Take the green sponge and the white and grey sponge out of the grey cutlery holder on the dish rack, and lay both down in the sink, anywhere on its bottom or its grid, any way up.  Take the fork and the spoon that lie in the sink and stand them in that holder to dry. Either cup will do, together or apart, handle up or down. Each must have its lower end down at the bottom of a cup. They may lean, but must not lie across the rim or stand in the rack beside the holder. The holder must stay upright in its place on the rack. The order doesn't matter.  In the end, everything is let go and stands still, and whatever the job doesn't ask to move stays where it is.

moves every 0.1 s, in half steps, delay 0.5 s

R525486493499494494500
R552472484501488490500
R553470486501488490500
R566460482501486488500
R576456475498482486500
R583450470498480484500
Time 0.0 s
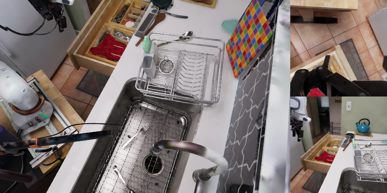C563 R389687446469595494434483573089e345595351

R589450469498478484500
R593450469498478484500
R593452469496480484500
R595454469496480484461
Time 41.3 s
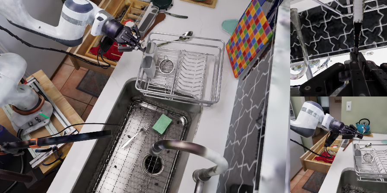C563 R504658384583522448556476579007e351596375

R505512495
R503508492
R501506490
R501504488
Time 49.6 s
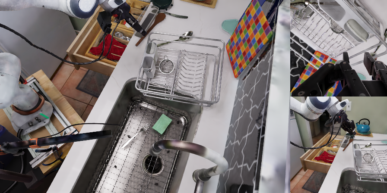C563 R503666415561579492464537586032e359595368

R525536505489456540500
R525540505489456540500
R525540505491456541500
R525544505491456541500
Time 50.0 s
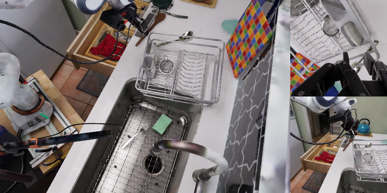C563 R504667416547588497441534573032e366595368

R527548503491456541500
R528556501491456539500
R528560501490460537500
R524554501492470531500
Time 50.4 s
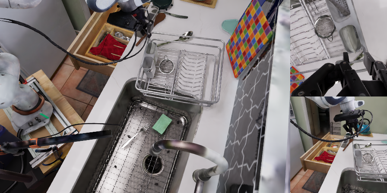C563 R506670415532595501421526556032e375597369

R520550502495480523500
R514544502496488517500
R506540501496492515500
R502534500495494513500
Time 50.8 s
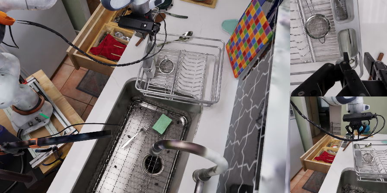C563 R508675414515599502408513536032e386601370

R500532500495494513500
R500532498495494513500
R500534498495494511500
R500532500497496510500
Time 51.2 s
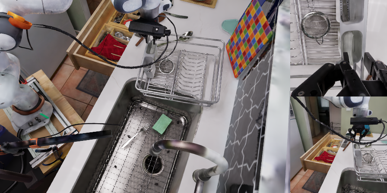C563 R511681414506600501403506526032e394605371

R500528498497498510500
R500522500497500508500
R498518498497500508500
R498516498497500508500
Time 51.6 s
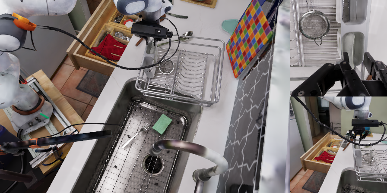C563 R512684414504600501403504522032e396606371

R498516498497500508500
R498516498497500508500
R500514500497500506500
R500512502
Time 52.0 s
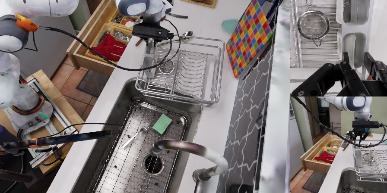C563 R512686414503600501402503521032e397607372

R500506502
hold
hold
R500496498
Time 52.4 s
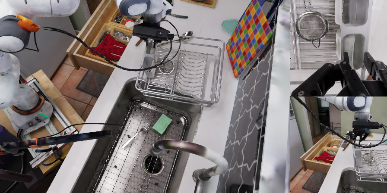C563 R511687414500600500402500521032e398608372

R500496496
R498498496
R498500496
R498500496
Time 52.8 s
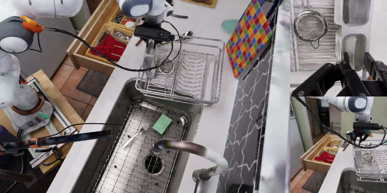C563 R512688415499600500402499521032e400609372

R498500496
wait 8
R496506500
R496512500
R496516500500498500500
R498520502
R502514502
R504510504
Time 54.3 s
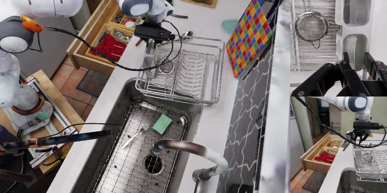C563 R512688414499600499402499521032e400609372

R506506503502498496485
R506506503502498496485
R506506503502498496488
R508508503
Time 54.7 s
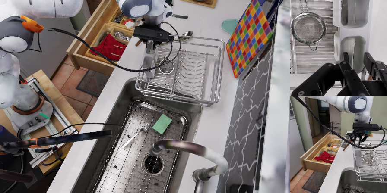C563 R511690414498600498402498521032e400609372

R506506503
R504502502
R502500502
hold
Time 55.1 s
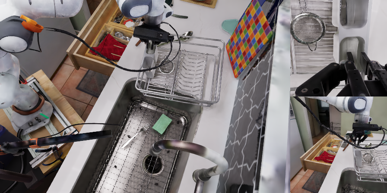C563 R510690414498600498402498521018e400609372

hold
hold
hold
R500506500
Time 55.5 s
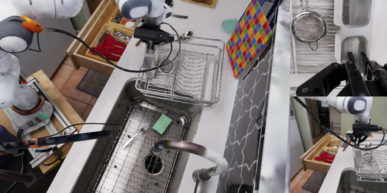C563 R511691414499600499402499520017e400609372

R500512500
R500518500
R500518500
R498516500
R496512498
R496510498500500502483
R496510500500500502483
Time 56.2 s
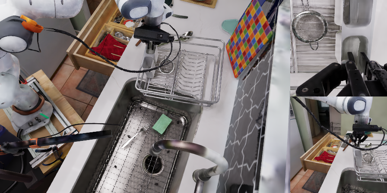C563 R511691414500600499402500520017e400608372

R496508500500500502486
R496506500500500502487
R496506500500500502487
R496506500
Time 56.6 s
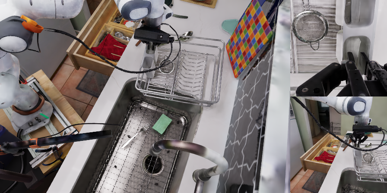C563 R512692414500600499402501520015e399608372

R496506500
R496506500
R496506500
R496506500
R496506500
R496506500
R496506500
R496506500
R496506500
R496506500
R496506500
R496500498
R493492495
R493484495500500498490
R493474495499500494490
R491460493497500488490
R493446493496500484490
R493434493496502484490
R493428493496502484490
R495424493497504488490
R497426492499504490490
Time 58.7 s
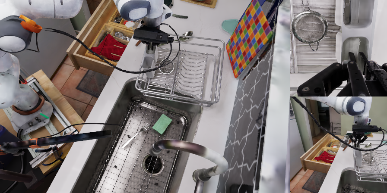C563 R511691414501600499402501520013e398608372

R499426492499504494490
R495428493
R495426493
R497422494
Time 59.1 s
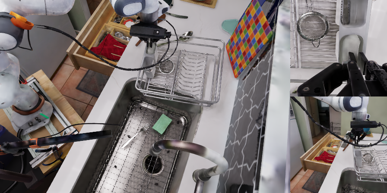C563 R510685414506600498402507518013e394605372

R499420494
R502418496
R502418496
R502420496
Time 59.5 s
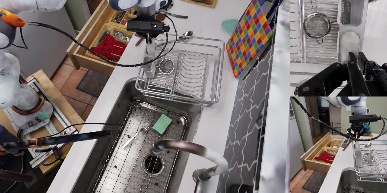C563 R509678413510600498402510518012e390603371

R502436498
R504454500
R504468502
R506476501
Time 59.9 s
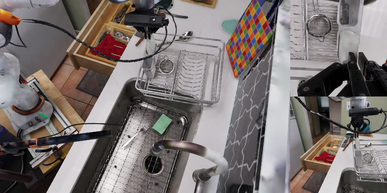C563 R508669412510599497402510519012e388602371

R506476503
R506478503
R509484505
R509494505
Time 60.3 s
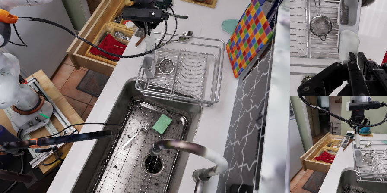C563 R507663411510599497402510519012e388602370

R507502505
R504506504
R502504502
hold
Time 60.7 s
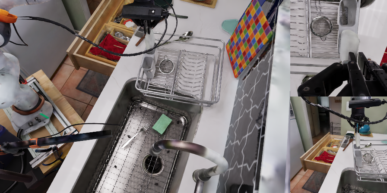C563 R507661411510599497402510519012e388602371

hold
R496496500
R496498500
R496498500
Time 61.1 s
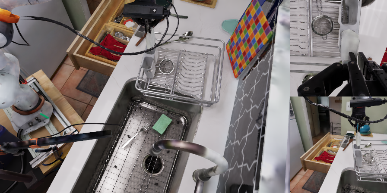C563 R508661412510600497402510519012e389602371

R496500500
R496500500
R496500500
R496498500
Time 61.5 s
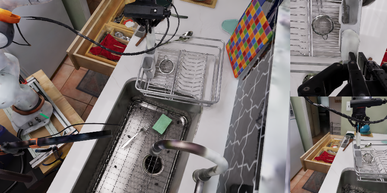C563 R508660412510600497402510520011e390603371

R496500500
R496500498
R496500498
R496500498
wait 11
R503488477503506490490
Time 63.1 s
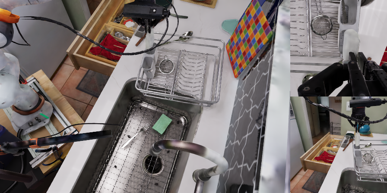C563 R508661412509600497402510520011e389602371

R503474455506514479490
R502464431510520469490
R494456414512524464490
R488466429511520471490
R483470427510520469490
R487474427512522466490
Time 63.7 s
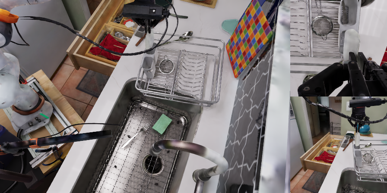C563 R508660411511599498403511521011e387602370

R489482443509518473490
R490482435509522471490
R494478430510524467490
R496484446509520473490
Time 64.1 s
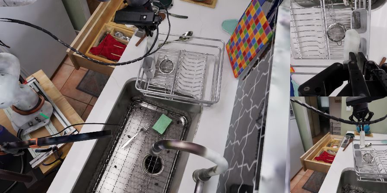C563 R509653400526596501409525533011e376597366

R492484434509522473490
R496480428510526469490
R497484444507520475490
R496486434507522475490
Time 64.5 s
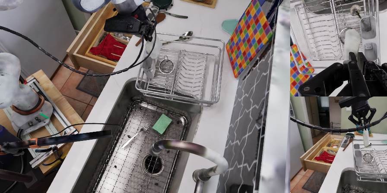C563 R509650389540591502418535545010e364595364

R498486428509526471490
R501490443505522477490
R500496434505526477490
R502496427505530475490
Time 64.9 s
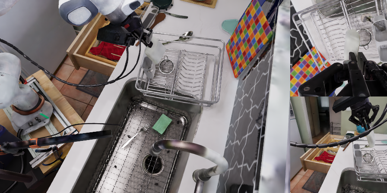C563 R509647379553585502430543557010e355594362

R503496441502522480490
R502504433504526481490
R504510429506530481490
R507508439504526483490
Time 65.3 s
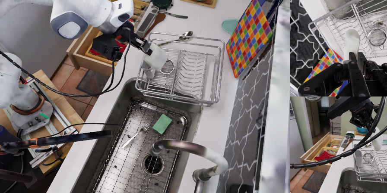C563 R508646369563578499444546569010e349595361

R507522437505528487490
R509530437507530489490
R510528446505526491490
R514542446508528497490
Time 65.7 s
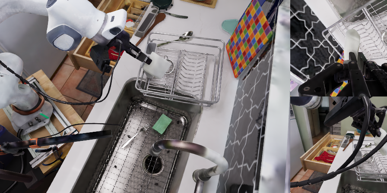C563 R508646359570572494459546579010e346595362

R518554448508528501490
R522556451508528501490
R527568455509526505490
R527576459511524509490
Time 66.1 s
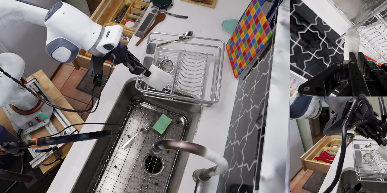C563 R507650348572568487476542587010e346595364

R528578463512524513490
R528584466512522515490
R529588470512520519490
R531588472513520523490
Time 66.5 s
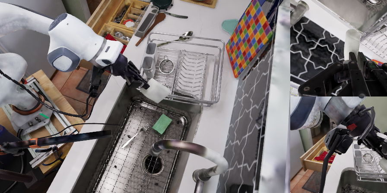C563 R506658340569570480491536593010e349595366

R533588474513520525490
R535588476515518524490
R535588476515518522490
R536590480517518522490
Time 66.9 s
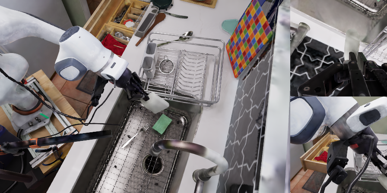C563 R506671334562575478502527596010e356595365

R534594482519518524490
R533594486521516524490
R533594488525514523490
R531596492527514523490
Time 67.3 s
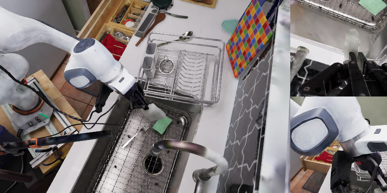C563 R506685330551584479511519598010e364595362

R530594495525512521490
R526596501527508521490
R525596507531504521490
R523590511530502519490
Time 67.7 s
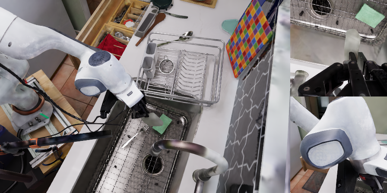C563 R506699328539590483519510598010e374597358

R521588524534498516490
R518586536538496514490
R517572540535494510490
R514566553539490506490
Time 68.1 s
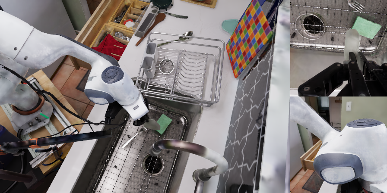C563 R506714328529595493528498596010e384600354

R512560565543486503490
R513546559536486500490
R511544563538484500490
R510546569542484497490
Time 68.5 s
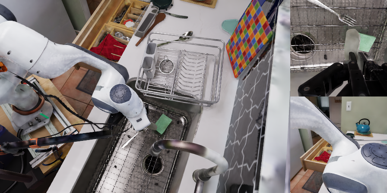C563 R504727331521597508533485593010e392603349

R511540563538486496490
R513544563538486496490
R515544561538486494490
R519542558536486494490
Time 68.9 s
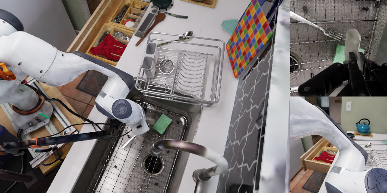C563 R502736339519595526532469589010e396607345

R522532548529488493490
R526528537525490493490
R528522533523492493490
R530518529521492491490
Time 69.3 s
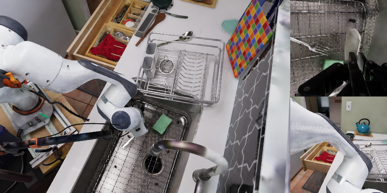C563 R499743347518589543529454584010e399610341

R529514527519492492490
R529512523517494492490
R529508521517494492490
R527508521515494492490
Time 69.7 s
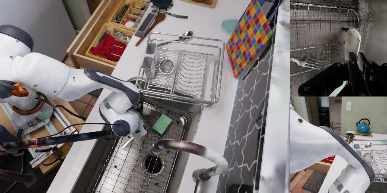C563 R498750353517583553527444579010e403614336

R527508521515494492490
R526504519513494492490
R528498515513494492490
R528494513511494493490
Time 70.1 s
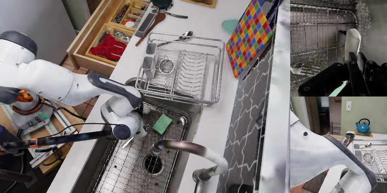C563 R498753356517580558526440576010e405617333

R527492511509494493539
R525492509509494493539
R525492511509494493538
R521494508507496495529
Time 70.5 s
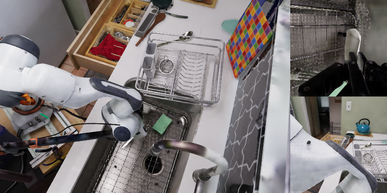C563 R498756357517578560525437574010e407619332

R514498502506498497520
R508502501502498498511
hold
hold
